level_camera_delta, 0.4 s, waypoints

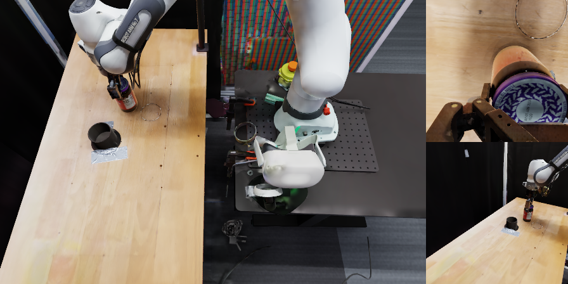R -324 787 610, 0 100 0, 9 0 -100, 71. Camera 884, 0 89 46, 100 0 0

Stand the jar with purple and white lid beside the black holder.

R500498500501500499513
